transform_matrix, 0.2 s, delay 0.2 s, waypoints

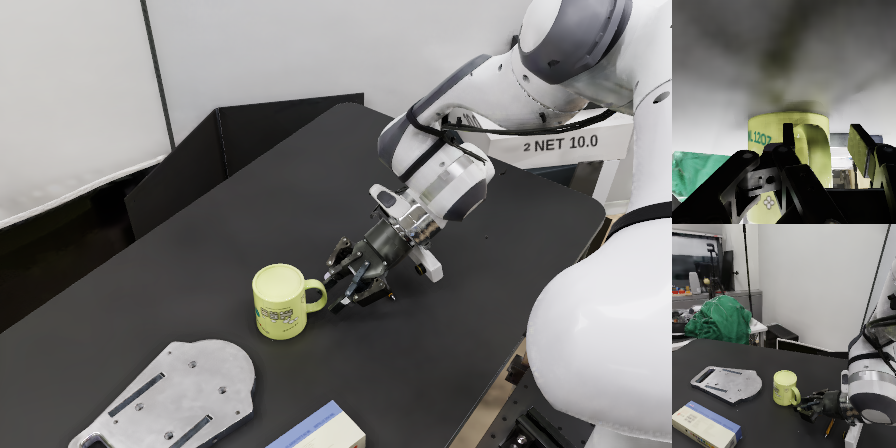R 500 -224 34, 34 75 -57, -91 42 2, 44. Camera 58 344 851, 45 -59 -67, -80 -60 0
matrix: -0.252 -0.908 0.336 0.500 -0.508 0.419 0.753 -0.224 -0.824 0.019 -0.567 0.034; gripper: 0.044

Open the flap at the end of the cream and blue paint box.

matrix: -0.245 -0.908 0.339 0.495 -0.496 0.418 0.762 -0.233 -0.833 0.018 -0.552 0.048; gripper: 0.045
